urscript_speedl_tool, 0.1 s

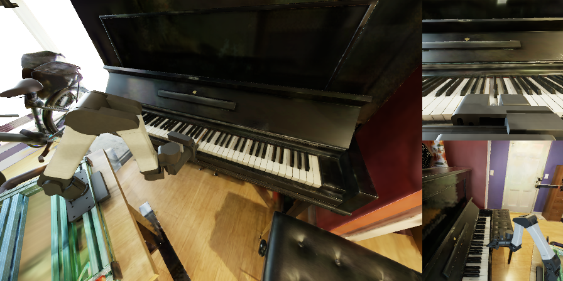R -93 478 445, 42 9 90, 91 2 -42, 0. Camera 476, -4 71 71, 100 5 0

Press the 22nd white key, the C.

speedl(in_tool([0.204, 0.042, 0.005, -0.02, 0.25, -0.34]), a=5)
rq_move(255)
